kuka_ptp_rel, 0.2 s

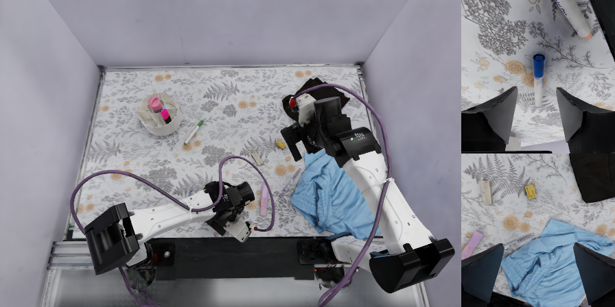R joints 16 80 76 -51 -2 -15, 319 -215 191, 54 18 -82, 49 -86 12, 93. L joints -65 97 64 -58 0 65, 144 72 43, -1 1 -100, -78 63 1, 54. Camera 4 9 896, 37 0 -93, -1 -100 -1

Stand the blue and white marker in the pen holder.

L: PTP_REL {A1 -0.33, A2 0.19, A3 -0.22, A4 0.44, A5 -0.02, A6 -0.36}
L: GRIP(54.5)
